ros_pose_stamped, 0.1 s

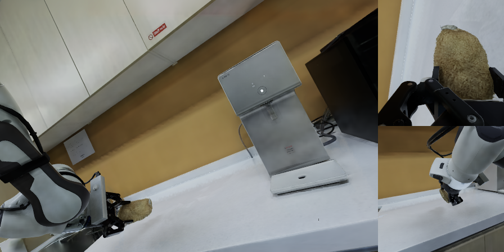R 504 253 107, 84 -9 -53, -54 -22 -82, 66. Camera 37 -302 274, 93 36 4, 34 -83 -44
pose: {position: {x: 0.5044, y: 0.2527, z: 0.1074}, orientation: {x: -0.670, y: 0.562, z: -0.402, w: 0.271}}
gripper: {position: 0.0661}

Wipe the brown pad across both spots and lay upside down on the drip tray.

pose: {position: {x: 0.5002, y: 0.1801, z: 0.1297}, orientation: {x: -0.525, y: 0.685, z: -0.410, w: 0.293}}
gripper: {position: 0.0549}
